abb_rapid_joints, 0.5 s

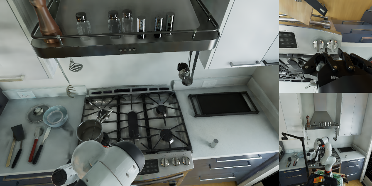R joints 29 3 42 -154 -72 160 110, 135 412 86, 34 17 -93, -46 89 -1, 45. Camera -58 -45 1196, 60 25 -76, 38 -93 -1
MoveAbsJ [28.9,3.0,41.8,-154.0,-71.9,160.4,110.5], vmax, fine, tool0;
g_MoveTo 44.9;

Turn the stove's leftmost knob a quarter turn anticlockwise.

MoveAbsJ [29.3,12.6,40.0,-148.9,-81.7,157.0,116.9], vmax, fine, tool0;
g_MoveTo 44.8;
